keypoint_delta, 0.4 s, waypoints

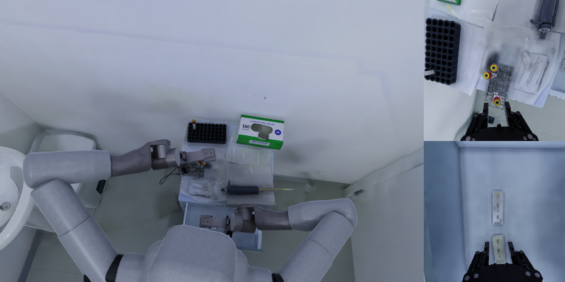R 84 1231 127, -18 98 2, 12 0 99, 33. L -83 1030 354, 20 96 22, 15 19 -97, 29. Camera 1147, 2 91 41, 100 -2 0

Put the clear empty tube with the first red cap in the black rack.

R529474497452488524458485513 L494529502505499500503496508
